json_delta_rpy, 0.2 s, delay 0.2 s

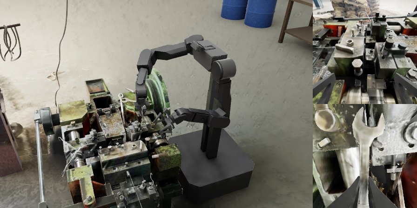R 480 20 15, 2 16 -99, 100 -10 1, 13. L 445 249 75, 94 3 -34, 4 -100 2, 100. Camera 871 1506 1155, -26 -78 -56, -95 32 0

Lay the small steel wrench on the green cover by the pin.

{"right": {"position": {"x": 0.0, "y": 0.2, "z": -0.1}, "grip": 0.00}, "left": {"grip": 0.99}}
